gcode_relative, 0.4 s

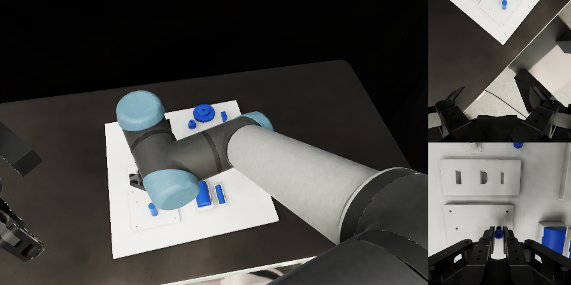R 510 78 51, 1 0 -100, 14 -99 0, 12. L 334 248 309, 3 1 -100, -68 -73 -2, 85. Camera 144 -13 756, 57 -4 -82, -9 -100 -1

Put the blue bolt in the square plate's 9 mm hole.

T1 G91 G1 X0.8 Y0.6 Z-4.3 A0.0 B0.0 C0.0 S0.0
